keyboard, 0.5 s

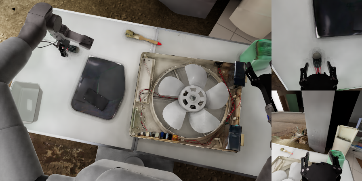R 405 705 233, -7 26 96, 100 1 7, 70. L -309 995 415, 0 100 -1, -33 -1 -94, 70. Camera 1019, 0 98 21, 100 0 0

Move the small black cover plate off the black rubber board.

L> d28 r44 s50 k1 e3 l1 x1
